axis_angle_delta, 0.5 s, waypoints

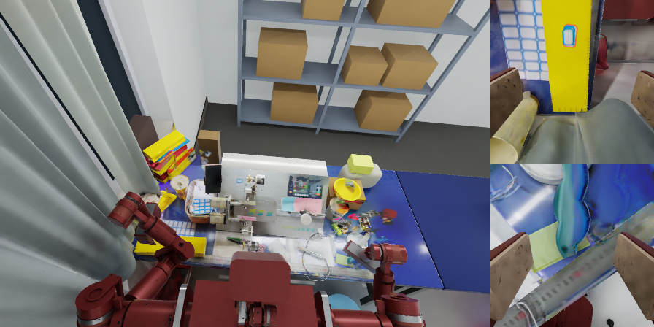R 312 -490 85, 24 -19 -95, -64 -77 -1, 54. L 335 409 201, -1 0 -100, -100 2 1, 74. Camera -66 37 1179, 64 0 -77, 4 -100 3

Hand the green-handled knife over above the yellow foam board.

right position: 0.9 -0.7 -4.6; rotation: 0.62 0.78 -0.08 0.7; gripper: 4.8
